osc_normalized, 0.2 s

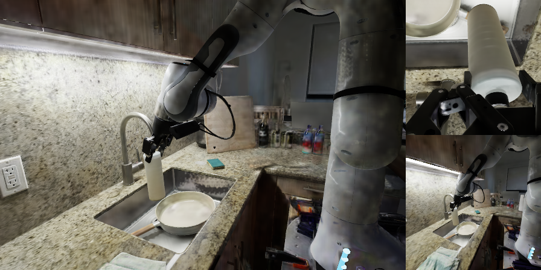R 591 -17 214, 39 0 -92, 3 100 1, 60. Camera 125 546 476, 42 -87 -25, -90 -43 -2

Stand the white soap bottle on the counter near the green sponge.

[-0.030, -0.327, -0.002, -0.004, 0.001, -0.139, 0.53]
